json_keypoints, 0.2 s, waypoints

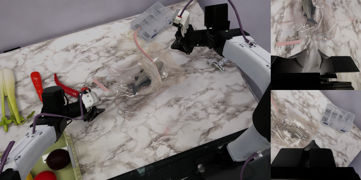R 472 -284 134, 59 56 -58, 71 -70 4, 0. L 361 79 45, 15 -87 -47, -99 -16 -1, 44. Camera 143 -10 743, 31 -10 -95, -33 -94 -1
{"right": {"points": [400.9, -351.4, 203.4, 464.9, -277.2, 133.4, 479.1, -291.3, 134.3]}, "left": {"points": [343.0, 183.1, 101.3, 329.0, 73.5, 44.6, 392.5, 83.9, 45.3]}}

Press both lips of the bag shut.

{"right": {"points": [397.2, -347.4, 200.5, 457.3, -271.4, 129.1, 471.6, -285.4, 129.1]}, "left": {"points": [339.8, 176.9, 101.7, 317.4, 66.9, 48.4, 381.9, 73.4, 47.2]}}
